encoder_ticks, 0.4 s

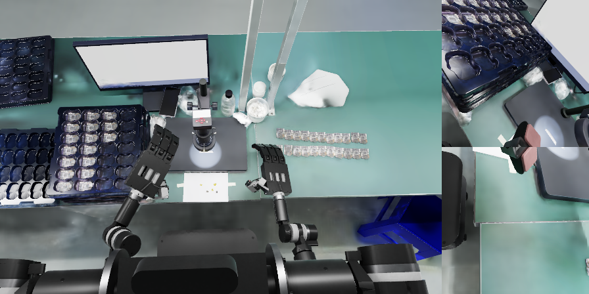R joints 88 -91 -95 -67 13 -15 4, 428 -225 64, 51 83 -21, 60 -52 -61, 117, tips -37 85 166, 68 209 226, 65 237 201, 67 256 169. L joints 94 104 107 107 149 21 73, 425 165 262, 23 -68 -70, -96 -29 -4, 118, tips -32 -92 165, 54 -217 211, 51 -244 186, 49 -262 153. Camera 60 -48 1466, 34 -2 -94, -4 -100 1
3054,1011,972,1281,2192,1877,2095,117,-37,85,166,68,209,226,65,237,201,67,256,169,3122,3226,3260,3262,3742,2290,2880,118,-32,-92,165,54,-217,211,51,-244,186,49,-262,153

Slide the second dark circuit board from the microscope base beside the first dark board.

3020,1006,972,1216,2196,1909,2079,117,-37,85,167,68,209,226,65,237,201,67,256,169,3122,3226,3260,3262,3742,2290,2880,117,-31,-92,165,54,-217,211,51,-244,186,49,-262,153
